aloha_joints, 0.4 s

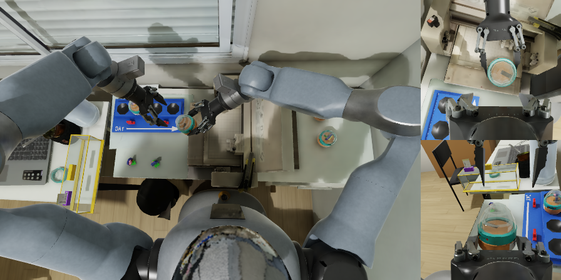R joints -141 -61 94 92 80 -12 -44, 379 129 189, -30 74 -60, 95 21 -22, 64. L joints 87 65 -33 -101 -91 3 60, 399 193 258, -13 -40 -91, -97 -13 19, 81. Camera 145 9 1002, 22 5 -97, 1 -100 -5
[1.520, 1.137, -0.570, -1.761, -1.582, 0.056, 1.053, 0.78, -2.463, -1.069, 1.634, 1.605, 1.388, -0.213, -0.771, 0.62]

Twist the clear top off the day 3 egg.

[1.552, 1.128, -0.607, -1.756, -1.560, 0.062, 1.039, 0.78, -2.505, -1.150, 1.630, 1.495, 1.379, -0.191, -0.844, 0.22]
